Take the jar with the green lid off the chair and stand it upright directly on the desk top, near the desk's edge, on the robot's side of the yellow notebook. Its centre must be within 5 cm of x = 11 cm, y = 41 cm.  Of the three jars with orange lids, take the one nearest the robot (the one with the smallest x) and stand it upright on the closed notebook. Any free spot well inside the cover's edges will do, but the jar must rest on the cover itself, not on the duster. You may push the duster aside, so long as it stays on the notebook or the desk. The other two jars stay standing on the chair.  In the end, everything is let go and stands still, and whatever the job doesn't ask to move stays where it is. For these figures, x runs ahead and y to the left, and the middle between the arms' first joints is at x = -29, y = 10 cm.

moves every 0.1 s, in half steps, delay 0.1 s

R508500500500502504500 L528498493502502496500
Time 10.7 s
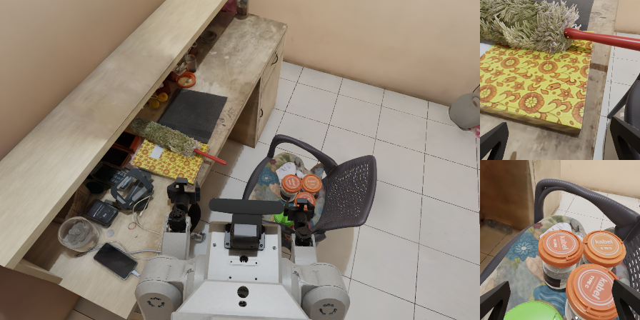C558 R569820391505537593600496496089e556808232 L441787397501537593600504497089e442812248

R512498497498504508500 L552496488504502490500
R518498497498506506500 L569502483504506492500
R514500497 L567508483504506496500e505490472
R514498497498502502500 L565510485506508500500e489490474
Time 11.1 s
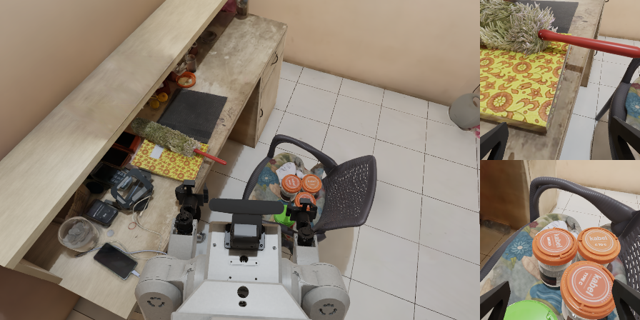C558 R572820390507538592600499493089e556808233 L454787395507534594600499493089e445811244

R520498495 L564520493506510500500
R520496497498504500500e516500499 L560532499506508500500
R518496497e516500499 L560540501504508500500
R512498497 L536528500
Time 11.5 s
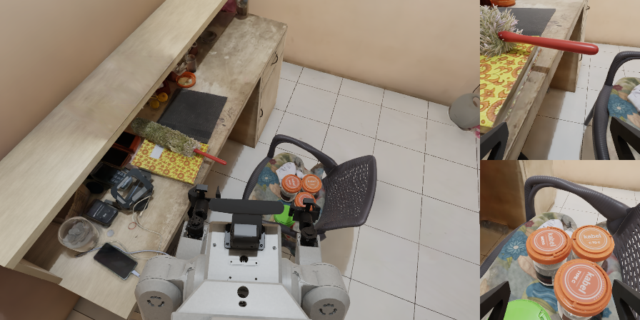C558 R576820390509540591600499490089e557808233 L468791394515529595599499485089e444810240

R514498497498502500500 L528532507504504502500
R518496497496504502500 L533542517508504502500
R526496497 L547556518506506500500
R516496497 L531542513
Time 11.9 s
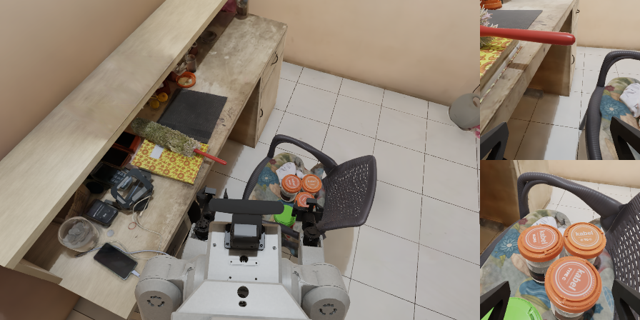C558 R580820389510542590599499489089e558808233 L475797395518526595598500481089e443809240

R512498497498502500500 L521536517504502500500
R516498497 L523544525506504500500e493508518
R524496497496504500500 L527558531508504500500e493510526
R516496499 L519544521
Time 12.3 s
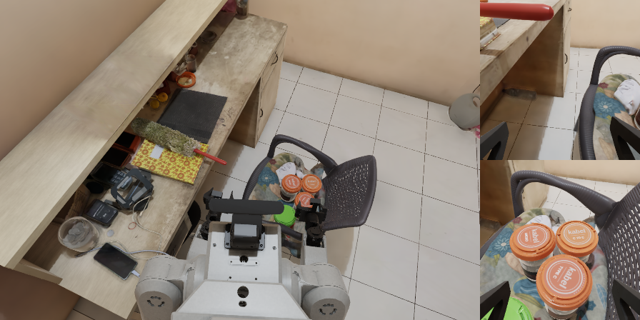C558 R584820388512543589599499487089e559808233 L481807397522523595598500478089e443810241

R510494500 L511540524504502498500
R512496499500502502500 L513542529504504498500
R516496497 L514546533504504500500
R512498497 L511544528502502500500
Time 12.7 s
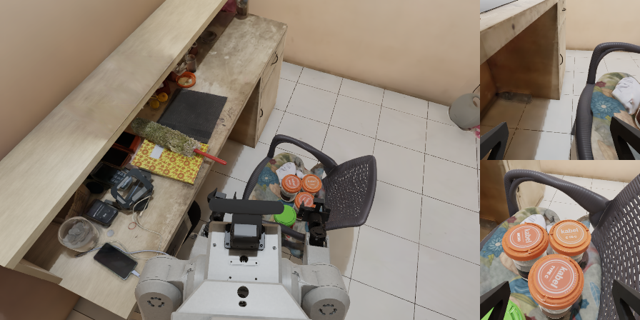C558 R588820388514544589599499485089e559809233 L485818402525521595597500475089e442811245

L507518518
R502498500498500500500 L505514516
R504500500 L503516518502500498500
R506498500 L503516518
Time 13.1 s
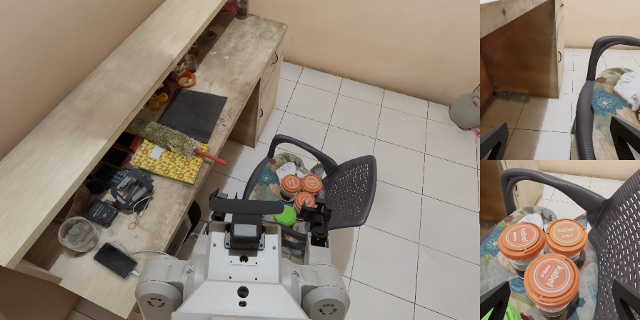C558 R589820387514545588599499485089e560809234 L486823405526519595597500474089e442813248

R504496500 L501516516502500500500
R502498500 L501510514
R502498500498502502500 L501508514
L503508514502500498500
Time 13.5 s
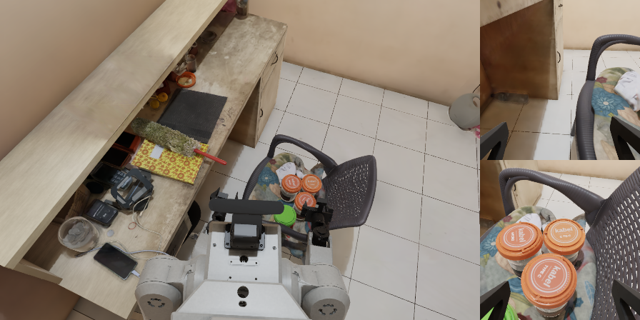C558 R590820387514545588599499485089e561809234 L486826406526518595596500473089e443813250

R502496502e512498499 L503508512
R502496502e516498497 L500508510
L500502508
L500496506
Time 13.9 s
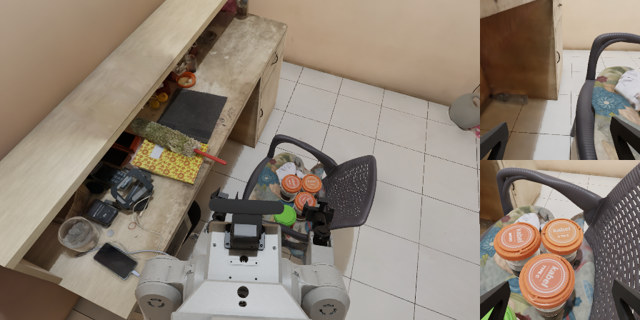C558 R591819387514546588599500484089e562809234 L487828408527518595596500473089e443814251

L500494506
L500494506
L500494504
L500498502
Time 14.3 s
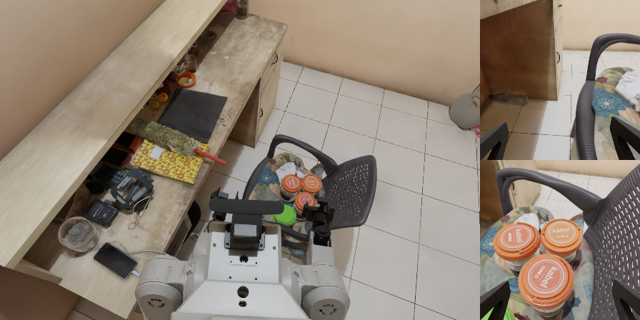C558 R591819387514546588599500484089e563809234 L487828408527517595596500473089e443814252

L498500502
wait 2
L502500502502502502500e496500502
L512502505502508502500e500502508
L525506511502514502500e505504518
L537508518504518502500e509508528
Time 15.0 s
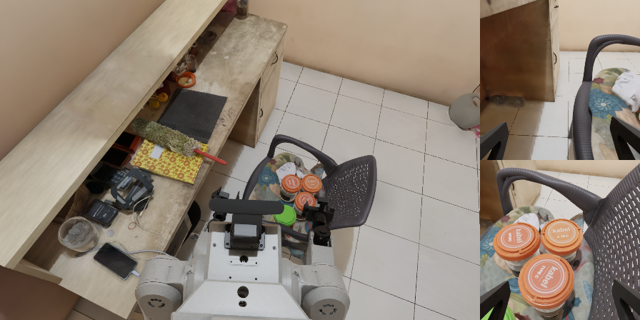C558 R591819387514546588599500484089e563809234 L490828409532517593595500468089e444814254

L547510524506522504500e514510537
L557512527506528506500e518510545
L567514529506534506500e520512553
L573516529506538506500e525510559
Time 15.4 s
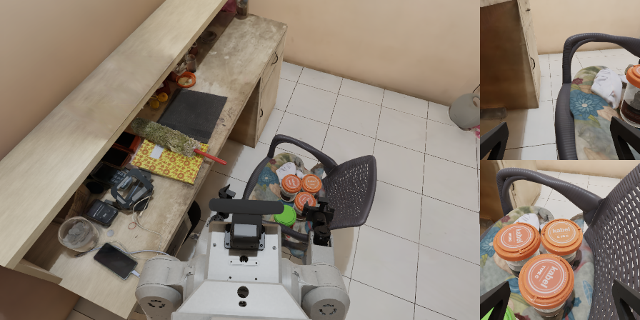C558 R591819387514546588599500484089e563809234 L502831412550515586586504449089e446816261

L577520525504540508500e527510565
L581522520504544510500e527508569
L583524514504548510500e529506573
L580528508503550512500e529504577
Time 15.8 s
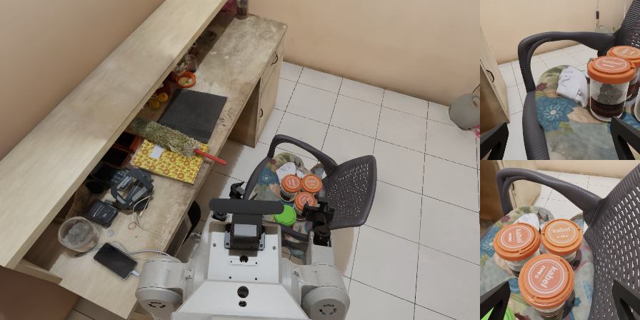C558 R591819387514546588599500484089e563809234 L516836414571516569568509427089e451818272

L574530503501550512500e532500579
L572530495501552514500e532496579
L564532489499552514500e532494579
L555532484497554514500e532490579
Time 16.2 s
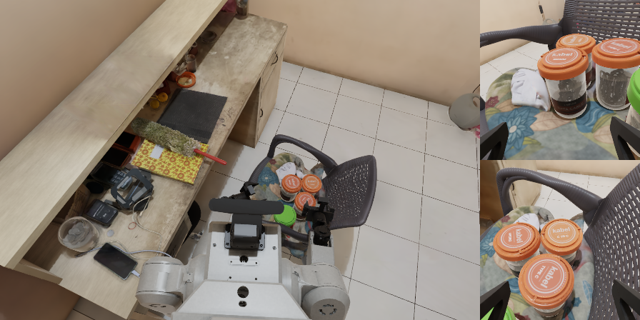C558 R591819387514546588599500484089e563809234 L533844411591525533530514406089e457817288

L543532480497552516500e530488579
L533528479497550516500e529486575
L523524475495550516500e527484571
L513522475495548516500e527482567
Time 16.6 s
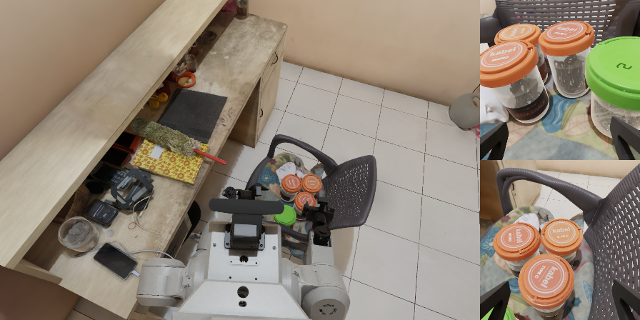C558 R591819387514546588599500484089e563809234 L540851404593536496492511401089e463815302

L505518480495544516500e525480561
L499514482495538514500e522480555
L495510482495534514500e520482547
L491508484495530512500e518484539
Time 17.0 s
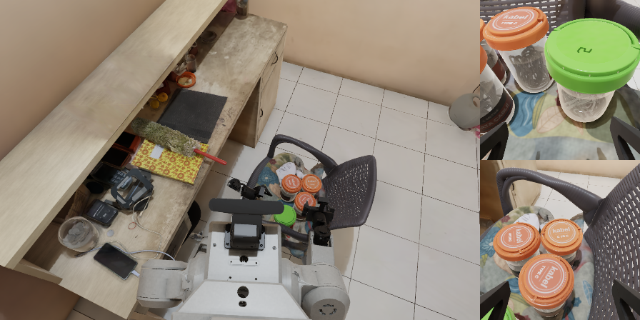C558 R591819387514546588599500484089e563809234 L539854400585544471466505406089e467812312

L489506488494524510500e513486531
L492502494496516508500e509490524
L494502498500510504500e505494514
Le502498506
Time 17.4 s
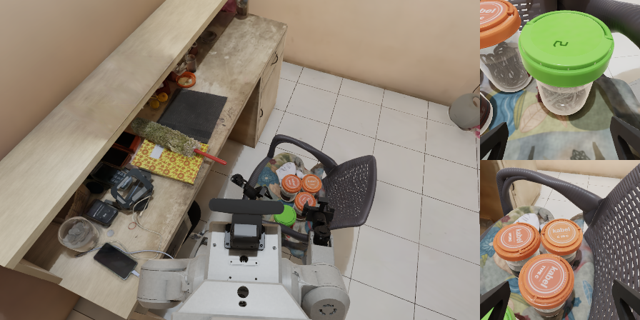C558 R591819387514546588599500484089e563809234 L538855398577548457451500413089e469810317

L498504498
hold
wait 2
L517514487498500500500
L535526476
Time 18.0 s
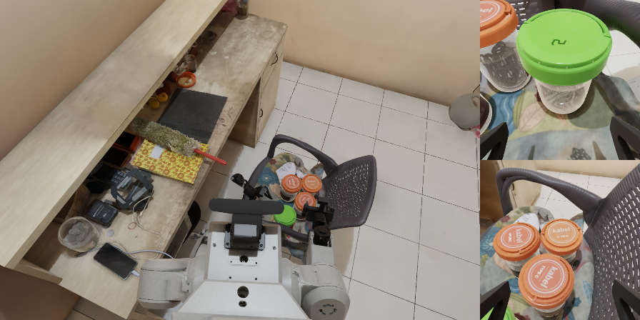C558 R591819387514546588599500484089e563809234 L538855397576549457451500413089e469810318

L551532466498502498500e490502498
L552528464498506498500e480504505
L535530466496506500500
L509528486
